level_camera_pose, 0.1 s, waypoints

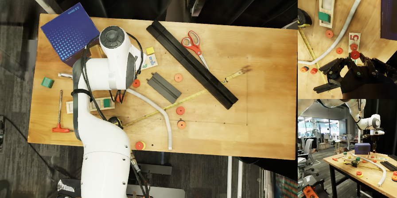R -92 943 205, 1 100 -1, -31 2 95, 36. Camera 1023, 0 100 7, 100 0 0
R477736301501600499469502595036

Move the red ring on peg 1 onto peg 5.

R470733300500600500469500595000
